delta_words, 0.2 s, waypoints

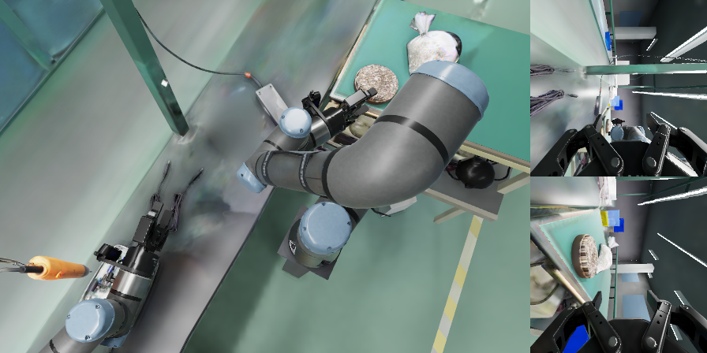R 298 904 542, 84 0 54, 0 -100 0, 87. L -247 880 225, 32 0 95, 0 -100 0, 87. Camera 1073, 0 95 33, 100 0 0

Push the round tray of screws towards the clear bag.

done
